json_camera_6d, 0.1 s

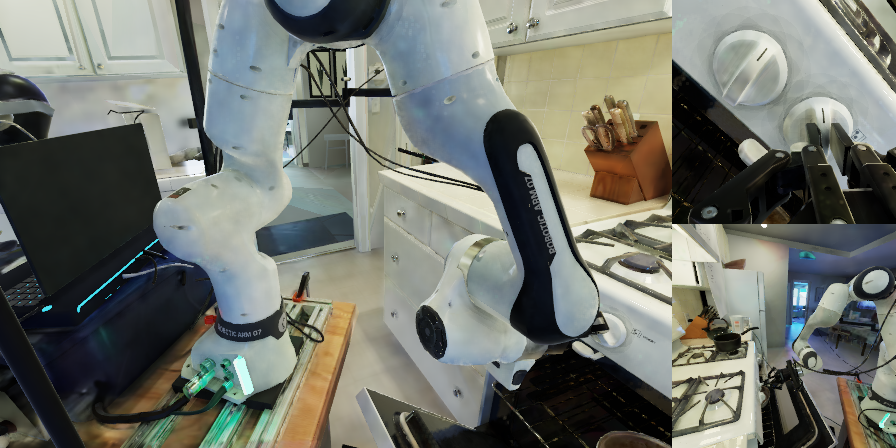R 442 177 563, 92 10 37, 37 -45 -81, 11. Camera 350, -6 -92 -38
{"arm": {"position": [0.442, 0.177, 0.563], "rotation": [-0.087, -0.890, 0.448, 0.373, -0.446, -0.814], "gripper": 0.011}}

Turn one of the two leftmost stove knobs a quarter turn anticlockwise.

{"arm": {"position": [0.447, 0.179, 0.563], "rotation": [-0.166, -0.752, 0.637, 0.338, -0.651, -0.680], "gripper": 0.000}}
